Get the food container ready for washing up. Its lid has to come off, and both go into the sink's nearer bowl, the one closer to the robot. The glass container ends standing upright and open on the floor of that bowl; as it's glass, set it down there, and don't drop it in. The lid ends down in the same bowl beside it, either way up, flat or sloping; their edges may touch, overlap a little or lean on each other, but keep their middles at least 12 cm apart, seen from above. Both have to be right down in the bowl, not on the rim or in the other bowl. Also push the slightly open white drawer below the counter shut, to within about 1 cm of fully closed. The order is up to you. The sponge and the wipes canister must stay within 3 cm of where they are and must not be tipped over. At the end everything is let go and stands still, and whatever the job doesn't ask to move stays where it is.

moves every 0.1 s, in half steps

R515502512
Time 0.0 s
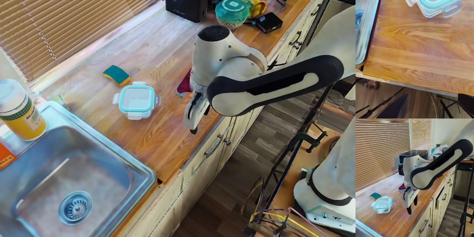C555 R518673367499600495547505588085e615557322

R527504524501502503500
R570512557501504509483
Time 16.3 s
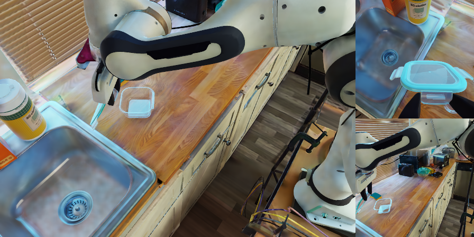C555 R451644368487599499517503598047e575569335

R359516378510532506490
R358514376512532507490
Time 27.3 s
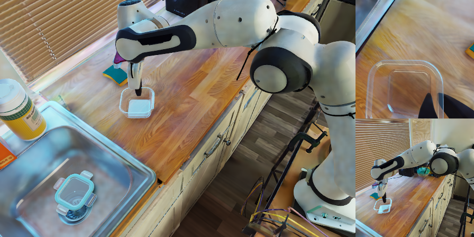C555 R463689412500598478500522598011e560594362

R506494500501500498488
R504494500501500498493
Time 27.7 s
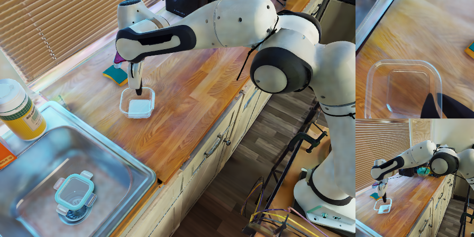C555 R463689413500598479500521598009e560593362

R503496499
R501496498
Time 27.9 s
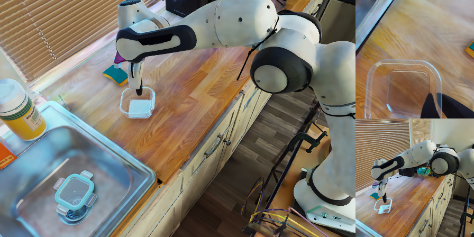C555 R464689412500598478500522598009e561593362

R500496500
R500496500
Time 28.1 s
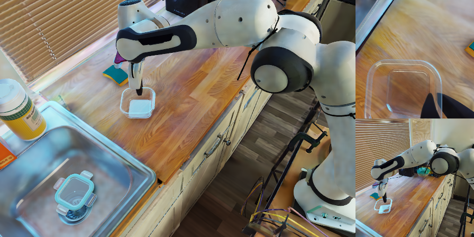C555 R464689412500598478500522598009e561593362

hold
hold
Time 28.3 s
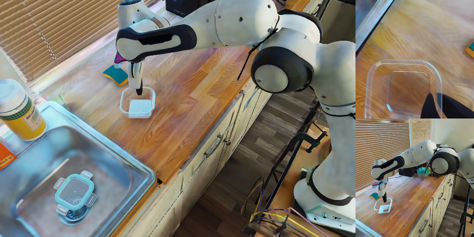C555 R464689412500598479500521598009e561593362

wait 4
R498476499
R497452501
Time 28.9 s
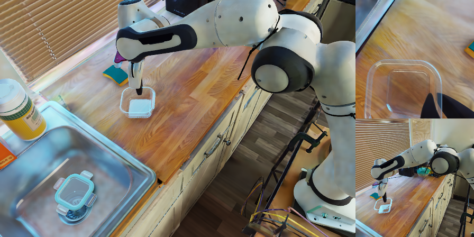C555 R464688412500598479500521598009e561592362

R494412489
R490382477
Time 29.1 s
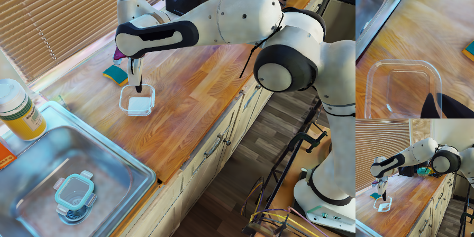C555 R464682412500598479500521598009e562590361

R471388431497510497493
R451408389497522497492
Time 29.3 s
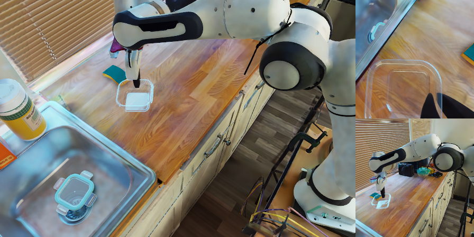C555 R462673408499598478501522598009e563587359

R435448348498530495492
R427482323496532494493
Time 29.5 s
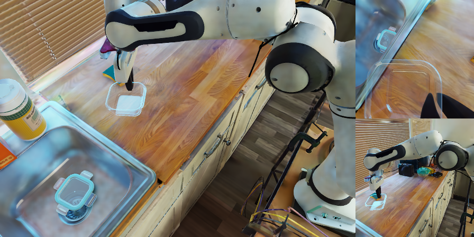C555 R457668397499598478508522597009e563585355

R428504315496532494492
R429512320494534498493
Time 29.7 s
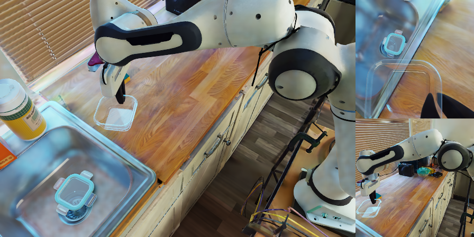C555 R452668382499597477515523596009e562584350

R430510327496536499493
R433504330494536500493
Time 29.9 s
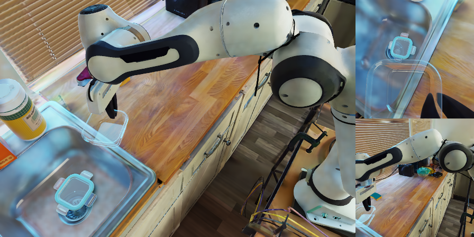C555 R447669368498597477523523595009e561583346

R433498330494536500493
R430496329494536500493
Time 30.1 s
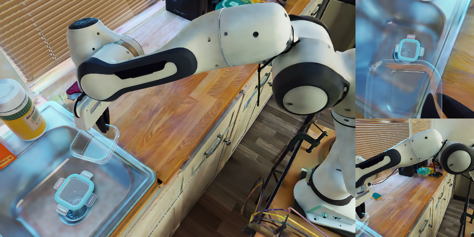C555 R442669355497597476530523592009e559583341

R428496328494536500492
R423498328494536500493
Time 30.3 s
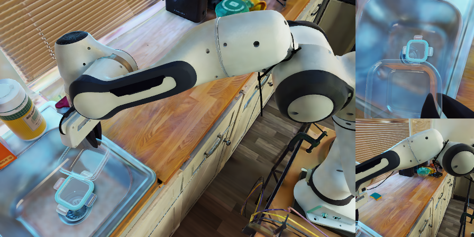C555 R438668341495597476538524589009e558583337

R419506329494536500493
R412514330494536500493
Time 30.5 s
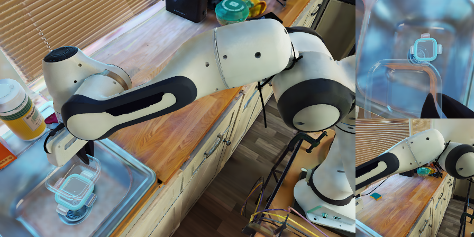C555 R435668327494597476545524586009e557584333

R407546343494536500492
R406574356496536500493
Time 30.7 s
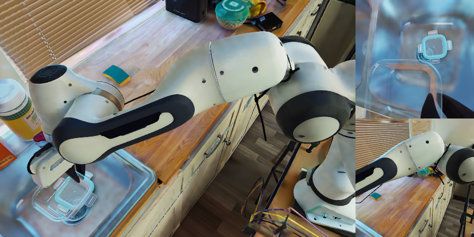C555 R431669314493597475552525582009e554586329

R417614393496526500493
R429640425497518501493
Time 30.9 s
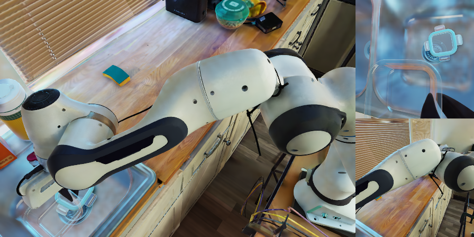C555 R427677305492596474557526578009e550591326

R444658463499510502493
R453664488501508503493
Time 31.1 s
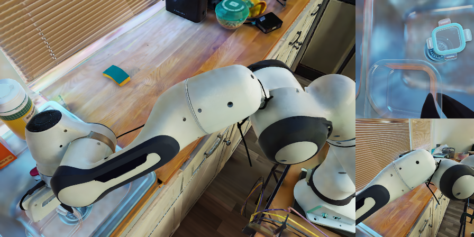C555 R425688301492596474558526577009e547596324

R461662500501506503493
R467660502501506503493
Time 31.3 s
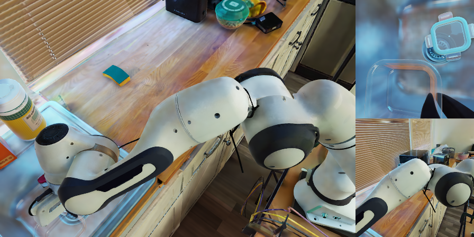C555 R425701302492596474559526577009e544602324

R470654501
R470652499
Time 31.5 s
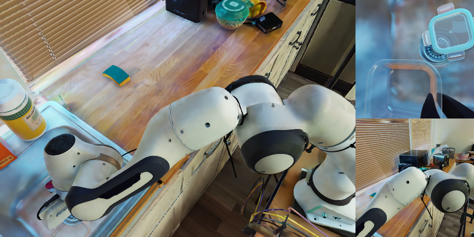C555 R425712302492596475560525576009e541607324

R470626499
R468602498
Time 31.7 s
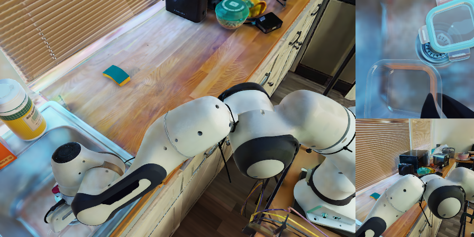C555 R425722302492596475561525575009e539612324

R469572497
R469550497500498506493
